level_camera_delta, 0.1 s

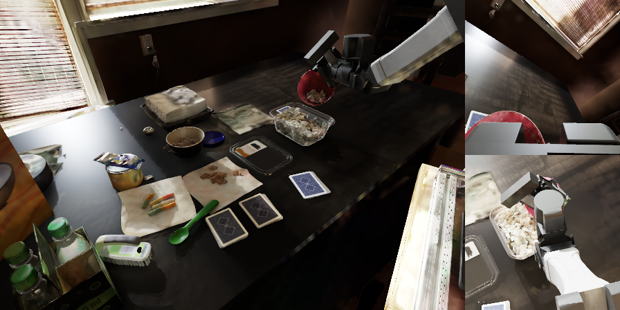R 285 303 842, -24 13 96, 70 -67 26, 7. Camera 480, -2 59 81, 100 4 0

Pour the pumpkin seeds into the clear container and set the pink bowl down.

R475472485521500467493
